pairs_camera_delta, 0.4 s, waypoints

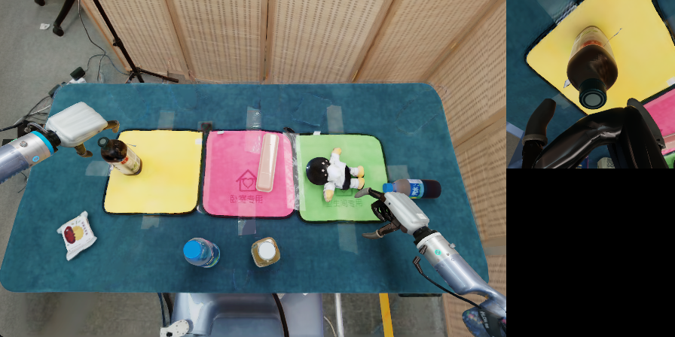R 287 125 728, -90 22 38, -8 -94 34, 91, tips -36 80 127, -42 157 133, -48 85 91, -60 85 75, -70 83 58. L -392 -70 719, 20 48 85, 64 -72 26, 73, tips 35 80 128, 52 142 136, 49 82 87, 57 80 67, 73 82 57. Camera 856, 0 -34 -94

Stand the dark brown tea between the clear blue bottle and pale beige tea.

R: position x=+0 y=+0 z=+0 rotation rx=+0.1 ry=+0.0 rz=+0.0 grip=+6 thumb thumb_x=+0 thumb_y=+0 thumb_z=+0 index index_x=+0 index_y=+0 index_z=+0 | L: position x=+1 y=+9 z=+20 rotation rx=+0.1 ry=+0.0 rz=-0.2 grip=-2
